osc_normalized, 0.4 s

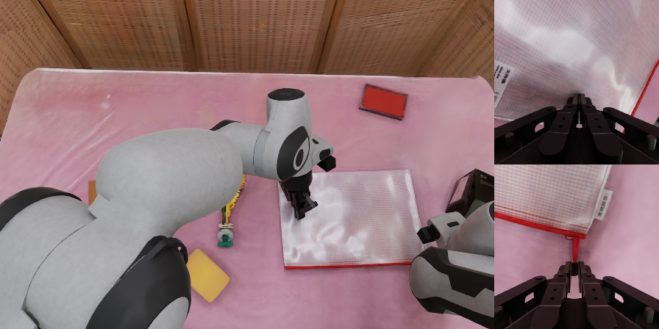R 302 -429 33, -23 -7 -97, 29 -96 0, 9. L 454 -129 25, -46 -19 -87, -70 -52 49, 1. Camera 235 -10 874, 37 1 -93, 5 -100 0

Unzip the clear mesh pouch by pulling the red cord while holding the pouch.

[-0.002, 0.004, 0.004, 0.001, -0.001, -0.004, 0.99, -0.001, 0.001, 0.003, 0.000, 0.000, 0.000, 0.99]
